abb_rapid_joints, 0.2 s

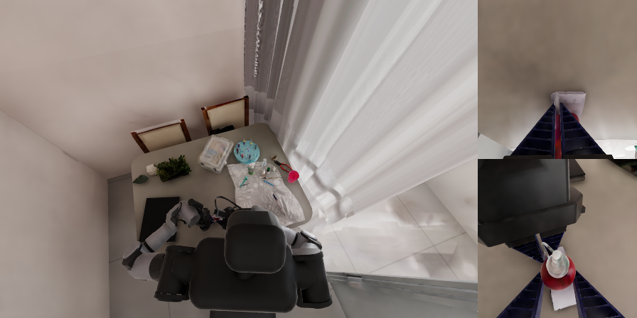R joints -27 -20 55 -105 -38 51 -110, 255 149 52, 13 76 -64, 99 -17 0, 37. L joints -6 51 -27 -120 54 75 -47, 240 185 13, 4 -26 -96, 99 13 0, 8. Camera 12 9 1239, 47 2 -88, 3 -100 -1
T_ROB_R: MoveAbsJ [-27.2,-20.3,54.7,-105.2,-38.4,51.3,-109.6], vmax, fine, tool0;
T_ROB_R: g_MoveTo 37.4;
T_ROB_L: MoveAbsJ [-6.4,51.4,-26.5,-119.8,54.2,74.5,-47.0], vmax, fine, tool0;
T_ROB_L: g_MoveTo 8.4;

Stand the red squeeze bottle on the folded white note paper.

T_ROB_R: MoveAbsJ [-27.7,-20.4,55.7,-104.6,-38.4,50.8,-108.8], vmax, fine, tool0;
T_ROB_R: g_MoveTo 24.4;
T_ROB_L: g_MoveTo 0.0;
